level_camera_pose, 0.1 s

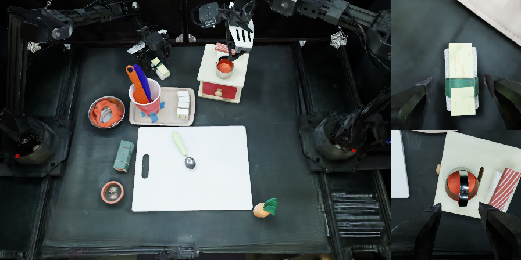R 101 623 524, -21 98 -2, -3 1 100, 42. L -132 819 618, 35 84 -42, -78 2 -62, 60. Camera 843, 0 91 40, 100 0 0
R525656381479598498497501600042 L467705405535584458422502438060

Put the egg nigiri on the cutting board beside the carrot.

R527648376480598497489501599042 L467707404534584457421500438060
